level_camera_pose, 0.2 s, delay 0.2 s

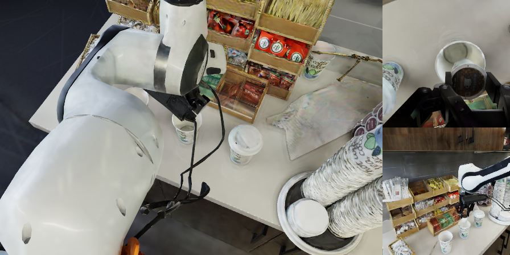R -18 667 416, 0 100 0, -72 0 69, 47. Camera 848, 0 88 47, 100 0 0
R496667354500600500428500569047

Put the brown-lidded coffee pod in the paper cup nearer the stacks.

R496675355499600500428500569007
